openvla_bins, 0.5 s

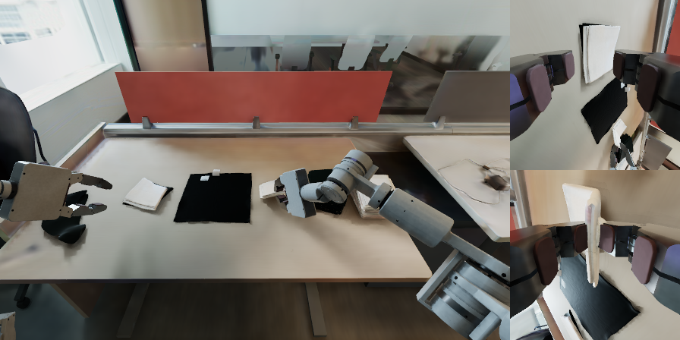R 100 100 1029, -21 11 97, 19 98 -7, 17. L -554 95 892, 25 16 95, 24 -97 10, 66. Base. Camera 766, 0 -79 -61

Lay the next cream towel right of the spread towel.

129 164 133 118 128 126 70 128 128 128 128 128 128 164 128 128 128
